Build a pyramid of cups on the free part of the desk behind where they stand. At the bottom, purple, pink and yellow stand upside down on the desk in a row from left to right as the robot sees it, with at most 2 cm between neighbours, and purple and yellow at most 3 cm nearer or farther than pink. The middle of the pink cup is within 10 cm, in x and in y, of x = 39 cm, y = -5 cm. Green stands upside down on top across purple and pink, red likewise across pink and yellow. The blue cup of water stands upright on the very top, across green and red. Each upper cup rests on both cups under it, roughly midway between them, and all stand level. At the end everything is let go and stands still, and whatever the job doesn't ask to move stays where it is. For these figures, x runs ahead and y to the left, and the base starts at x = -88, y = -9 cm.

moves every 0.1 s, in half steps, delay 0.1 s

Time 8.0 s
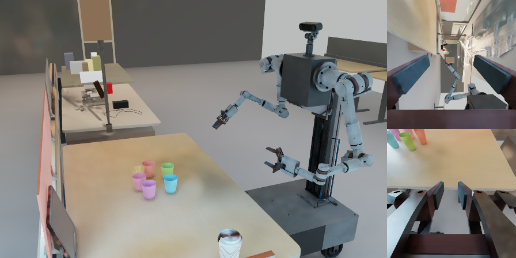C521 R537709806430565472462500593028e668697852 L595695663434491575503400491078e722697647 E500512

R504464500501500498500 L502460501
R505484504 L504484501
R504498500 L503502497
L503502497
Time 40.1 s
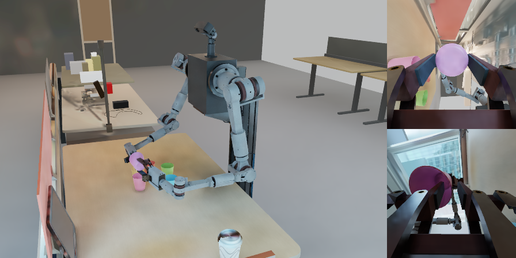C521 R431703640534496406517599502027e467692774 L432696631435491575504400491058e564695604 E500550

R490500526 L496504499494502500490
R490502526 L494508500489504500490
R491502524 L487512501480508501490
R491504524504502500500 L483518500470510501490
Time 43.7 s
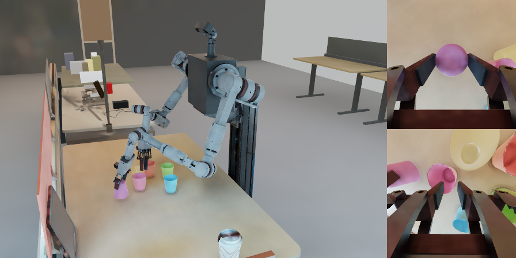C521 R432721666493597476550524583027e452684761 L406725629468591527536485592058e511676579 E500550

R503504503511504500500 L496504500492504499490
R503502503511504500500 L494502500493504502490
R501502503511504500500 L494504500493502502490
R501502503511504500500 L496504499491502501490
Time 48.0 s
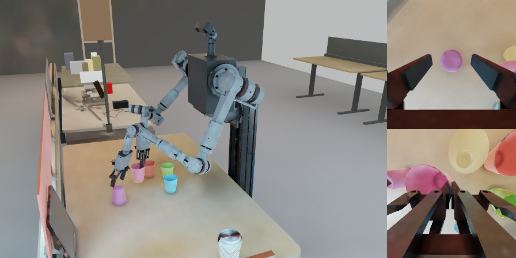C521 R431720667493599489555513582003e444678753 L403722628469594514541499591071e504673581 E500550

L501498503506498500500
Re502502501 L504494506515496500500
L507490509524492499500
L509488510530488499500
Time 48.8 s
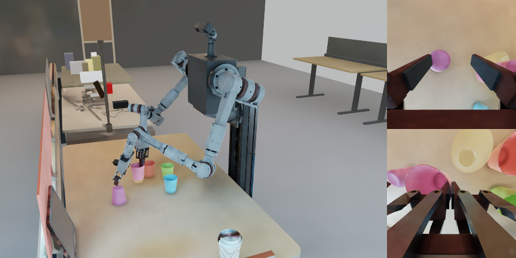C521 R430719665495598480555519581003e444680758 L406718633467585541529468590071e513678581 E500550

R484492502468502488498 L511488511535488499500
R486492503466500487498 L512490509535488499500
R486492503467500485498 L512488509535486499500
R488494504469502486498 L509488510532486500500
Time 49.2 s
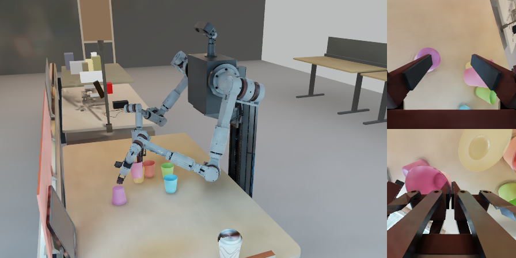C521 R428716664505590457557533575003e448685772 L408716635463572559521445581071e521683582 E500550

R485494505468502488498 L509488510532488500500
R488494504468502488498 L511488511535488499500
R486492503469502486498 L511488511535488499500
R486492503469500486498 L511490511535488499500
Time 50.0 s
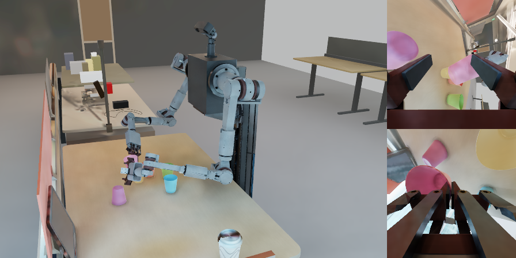C521 R423711663520555419566554552003e462692791 L412709640451535580509411545071e537691592 E500550

R488492502467500485498 L509488510535486499500
R485490500467502485498 L511488511535488499500
R487490499467502485498 L509486510535488499500
R487490499466502487498 L509486510535488499500
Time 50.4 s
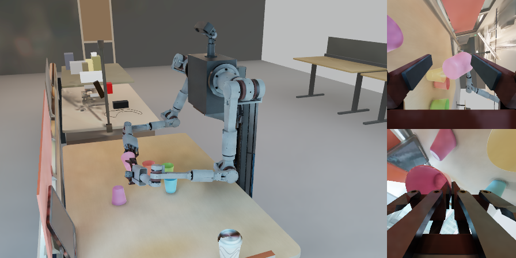C521 R420709664524534409571558540003e468694791 L414707642444517581505403524071e543694600 E500550

R487492499468500488498 L509488510533488498500
R487492499469500486498 L509488510532488500500
R490492498477500489498 L508492507526490499500
R492494499484500492498 L505496504518494498500
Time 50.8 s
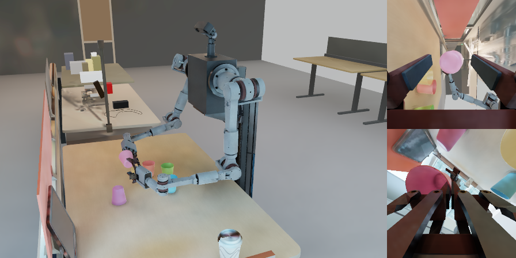C521 R418707664526509404576559526003e471694786 L415703645437497578504400499071e548695610 E500550

R496496499493500497498 L503496503508496501500
hold
hold
hold
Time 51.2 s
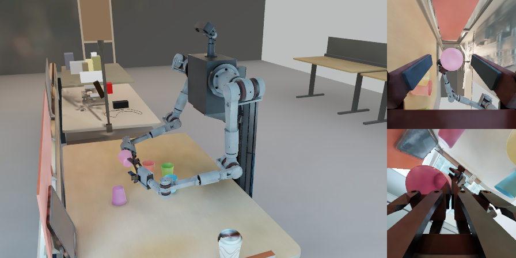C521 R417707664526501403579558522003e471694784 L416703645435491575503400491071e550696615 E500550

hold
L495498507
L492498516
L491496522
L491496522
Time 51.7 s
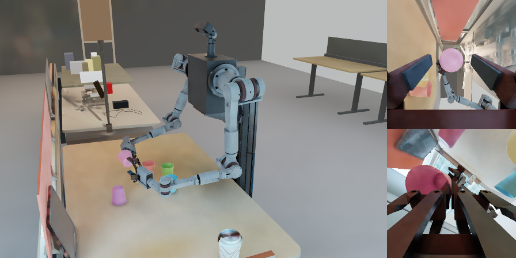C521 R417707664526501403579558522003e471694784 L415703646434491575504400491071e549696616 E500550

L491496522e498500493
L491496522501502498500e500500489
L491498522
L490498520
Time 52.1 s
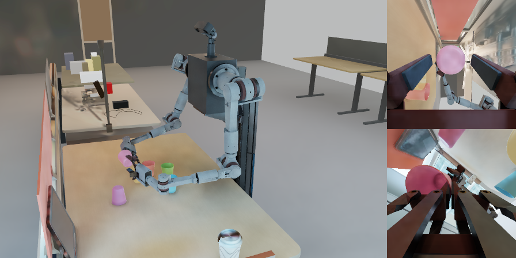C521 R417707664526501403578558522003e471694784 L413702652435491575503400491071e548696616 E500550

L496498511500500500460
L499498504500500500460
L500498500500500500460e507500481
L500500500500500500460e509500478
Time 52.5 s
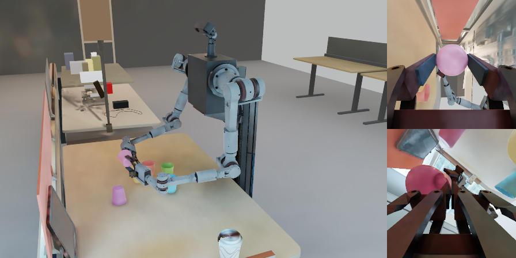C521 R416706664526501403578558521003e471694784 L412702654435491575503400492057e548696616 E500550

R500500500500500500526 L504502501500500500460
R500498500500500500526 L502500501500500500460
R496498511500500500520
R493500523
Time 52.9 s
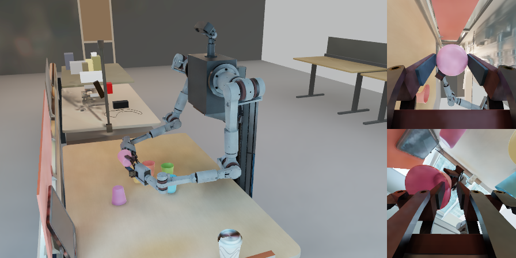C521 R416706664526501403578558521025e471694784 L412702654434491575503400491057e548696615 E500550

R492500525
R492500527
R492500527 L498502499492502499490e499498474
R492500527 L494506498485506500490e493498463
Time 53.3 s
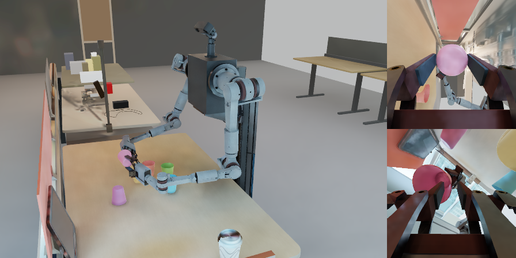C521 R415706669526501403578559522027e470694786 L412703654435492575503400492057e548695613 E500550

R494500526502500501500 L492512499474510501490
R494502526503500503500 L488514497468512500490
R498506521511494511500 L489512496465512501490
R500510515518490515500 L489514496464512503490
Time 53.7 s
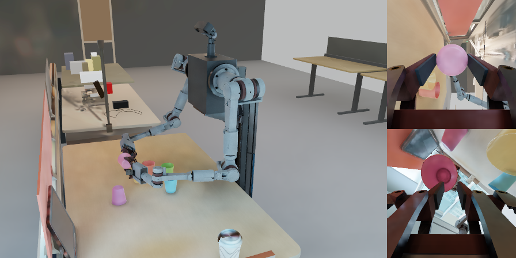C521 R414707674527504404577560524027e469694790 L410706654441508580503401512057e544694604 E500550

R501508513521488519500 L488514497464514503490
R506510513524488522500 L487516495465514501490
R504510512523486524500 L487514495465512501490
R504512512523486524500 L489514496463512501490
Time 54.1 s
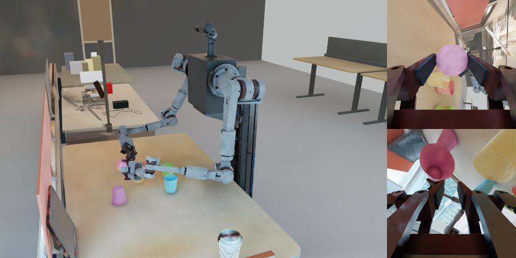C521 R415709677533520408567564538027e464693794 L408709653447526581506406534057e538692596 E500550

R504510512525486525500 L489512496463514501490
R506510513525486525500 L487512495465514501490
R504510512523486524500 L486514497464512503490
R504510512524486522500 L486514497465512501490
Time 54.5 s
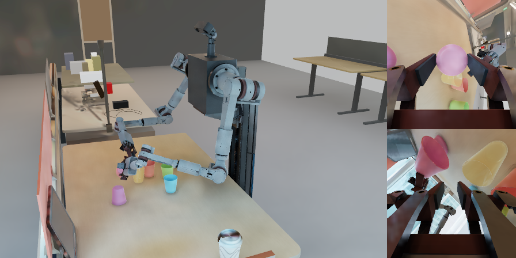C521 R417712680537545419548566558027e455690797 L405714651455550574511421560057e528688588 E500550

R504510512525486525500 L488512497465514501490
R502510511525486525500 L487510495465514501490
R504510512523486524500 L489514496467512502490
R503508510523486524500 L486512497469512503490
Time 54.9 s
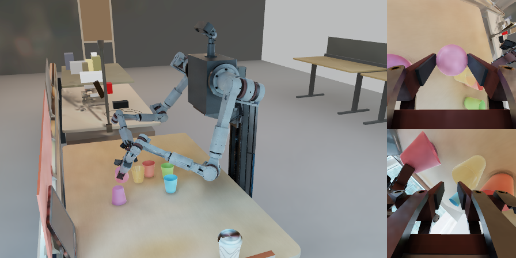C521 R418715682535565433530560574027e447686797 L403717650461568562519440577057e518683585 E500550

R503510510524486522500 L490510498472510500490
R503508510522488521500 L488508497474508501490
R503506510518490520500 L490508498476508501490
R503506508517490517500 L492508499478508500490
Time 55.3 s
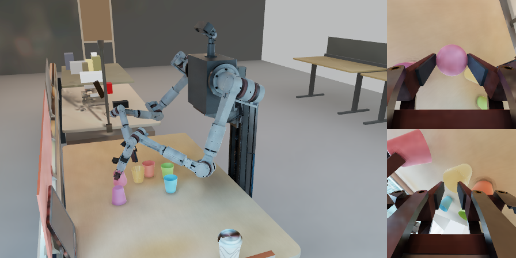C521 R418717685529579447515551585027e441683795 L401720649464578551524455586057e511679585 E500550

R503506508516490515500 L494508500480508501490
R502504505514490514500 L494506500482508502490
R500504504512492513500 L494506500485506500490
R500504504512494513500 L494506498485506500490
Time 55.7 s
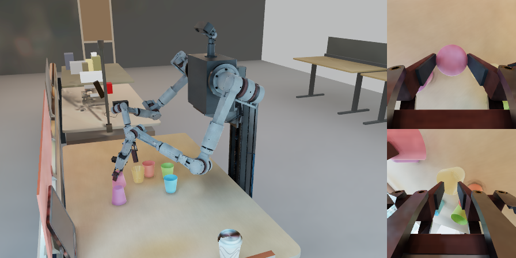C521 R419719687522589460502541591027e436681792 L400722648467586539530470591057e505676586 E500550

R502504505511494511500 L496504499487506501490
R503502503509494510500 L494504500487504499490
R503502503511494511500 L494504498487504499490
R502504505511494511500 L496504500488504502490
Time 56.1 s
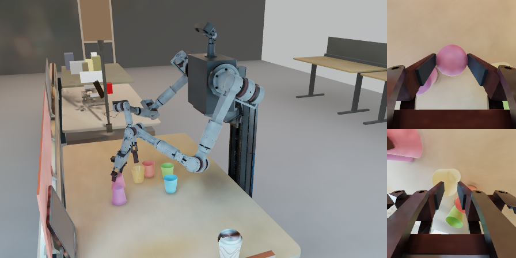C521 R420720688517593468495533594027e434679789 L399723648468589532533479592057e501674587 E500550

R501502503510494508500 L496504500489504502490
R500504504510494508500 L498506499487504499490
R501502503509494510500 L496504499487504499490
R502504505509494510500 L496504500489506500490e491500524
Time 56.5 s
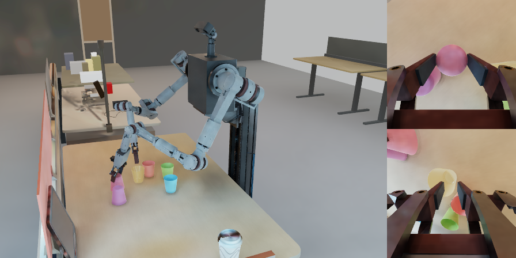C521 R420721690511596476489525596027e431678786 L398724647469592524536488592057e498673589 E500550

R503502503509494510500 L494504500489506500490e494502528
R503502503509494510500 L496504500489504500490
R501502503510494508500 L497504501489504500490
R500502504510496508500 L497504501489504500490
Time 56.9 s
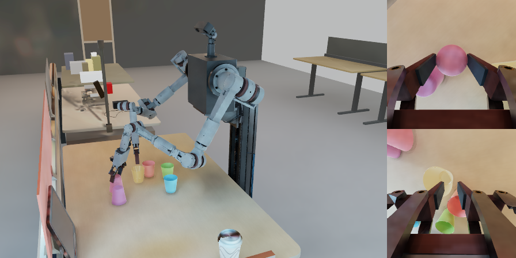C521 R420722690506598483483518597027e430677783 L397725647469593518538495592057e497672593 E500550

R500500500504498506500 L498502499493502502490e498502516
L500500500e504506512
hold
hold
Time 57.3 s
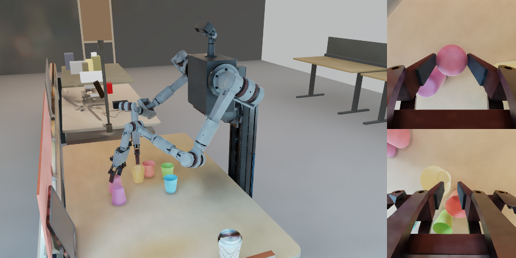C521 R420723691503599487481513597027e429676781 L396726647469594513540500592057e495672595 E500550

hold
R501510498 L499508502
R501520498 L497516501
R499522497 L500520500
R500522496 L500520500
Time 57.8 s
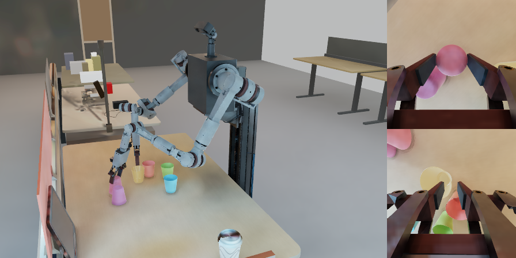C521 R420725690502599486481514597027e430676781 L396728647469594513540500592057e496673595 E500550

R500524496 L500520500e511512517
R501524496 L500518500e510512519
R501522496 L501510503501500498516
R501522496 L499500502500500500516
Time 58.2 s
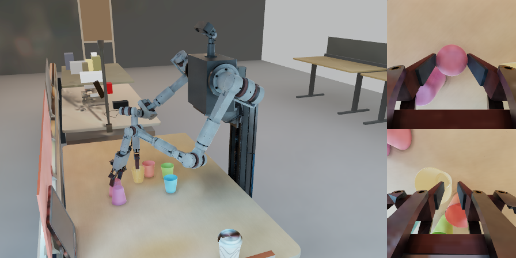C521 R420730689502599486481514597027e431677782 L396731647469594513540500592057e497674597 E500550

R501522496501500498500 L500500500500500500514
R501522496 L502502501500500500506
R499512497500500500473 L500490500
R500502500500498500473 L500480500
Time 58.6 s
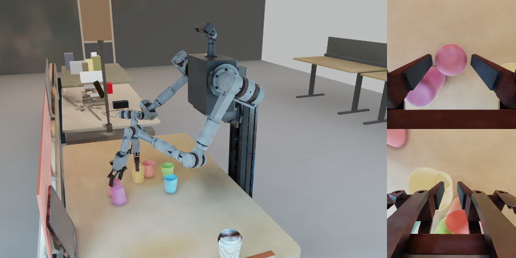C521 R420734688503599487481514597027e432678781 L396732647469594513540500592071e497674598 E500550

R500498500500498500484 L500472500
L500470500
L501472503506498500500
L505472504513496499500
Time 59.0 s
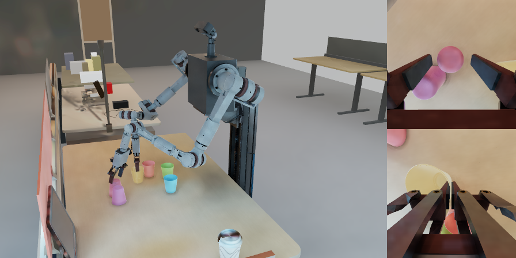C521 R420734688503599487481514597003e432678782 L396727647469594514541500591071e497674597 E500550

L504484500509496499500
R500494500 L504484500508496501500
R500488500 L507476503513496501500
R500478500498500499498 L511478504524492499500
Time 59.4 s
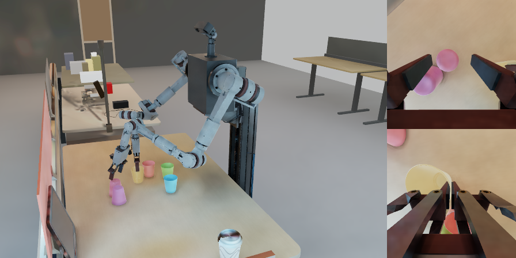C521 R420734689503599487480513597003e432678782 L397722648468593521538492592071e498675596 E500550

R498470499 L517482507532488500500
R497470497493502497498 L519486505533486498500
R498472495487502495498 L519486505533486498500
R496470494483500493498 L519486505535486499500
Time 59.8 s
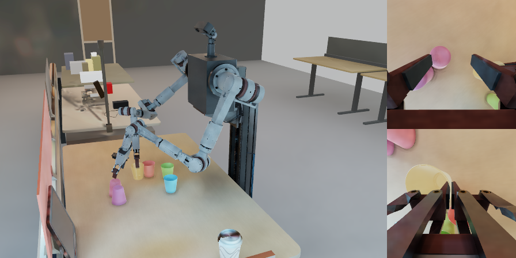C521 R420728688504598483481518597003e431678782 L401718650468586539531471591071e505679594 E500550

R496472494480500492498 L521488506535488499500
R497476492472502489498 L520488504532488500500
R497482490466502487498 L518486503532488500500
R497484492466500487498 L519486505535488499500
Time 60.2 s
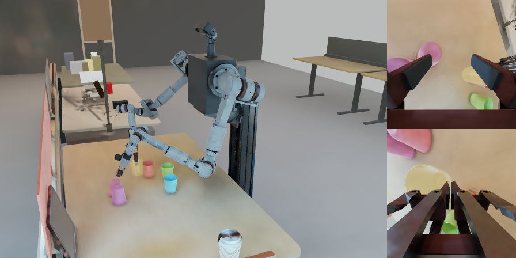C521 R420723685511593465483537591003e434680791 L405715652464574556522448582071e516684595 E500550

R496486494467500485498 L519486505533486498500
R496486494467502485498 L521488506533486498500
R496486494467502485498 L521486506535488499500
R497484492466502487498 L519486505533488498500
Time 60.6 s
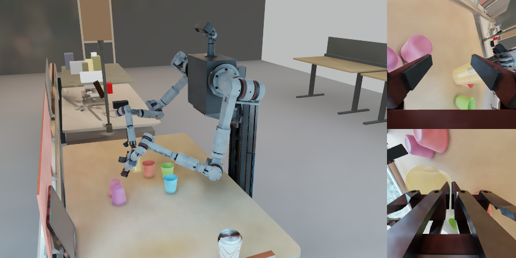C521 R419719682520579442487561578003e442683801 L409711654458558570514428568071e526689597 E500550

R497484492465502486498 L517488505533488498500
R498486493465502484498 L519488505532488500500
R498486493467502485498 L519488505532488500500
R497486492467502485498 L521486506535488499500
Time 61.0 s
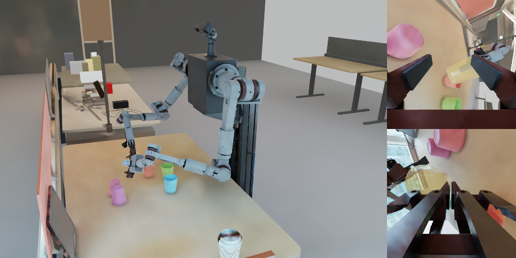C521 R419715680526561425493578562003e450687807 L412708654453542577509415552071e535692601 E500550

R495486491467500485498 L519486505535486499500
R498484488465500484498 L519486505533486498500
R498482488465502484498 L519486505533488498500
R497484490467502485498 L519488505533488498500
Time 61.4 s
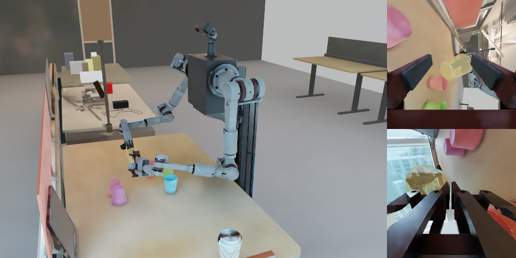C521 R418712678532537413502592540003e458690806 L416704656445521581505404529071e545695609 E500550

R495482490465500484498 L519488505535488499500
R496482488467500485498 L519488507533488498500
R496482488467502485498 L517488505531488497500
R497486490474502490498 L514490503524492499500e531500514
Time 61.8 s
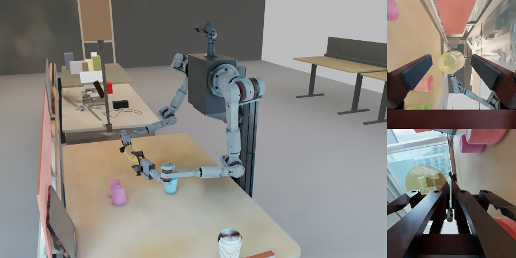C521 R417708676534507406513598512003e462692798 L420700658438499578503400501071e554696619 E500550

R498492493484500492498 L510496502516494498500e524500499
R499494497493500497498 L506500502507498498500
hold
hold
